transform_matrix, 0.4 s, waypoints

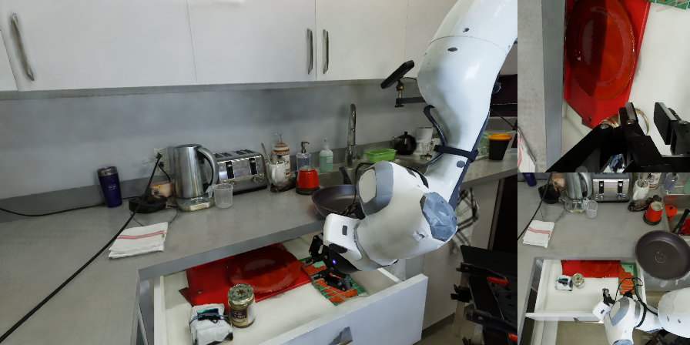R 545 187 177, 69 -28 -67, -61 28 -74, 25. Camera 355 708 573, 52 -82 -25, -85 -52 -7
matrix: -0.398 -0.607 0.688 0.545 -0.917 0.281 -0.283 0.187 -0.021 -0.743 -0.669 0.177; gripper: 0.025

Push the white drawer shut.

matrix: -0.310 -0.698 0.645 0.402 -0.951 0.225 -0.214 0.232 0.004 -0.680 -0.733 0.192; gripper: 0.000
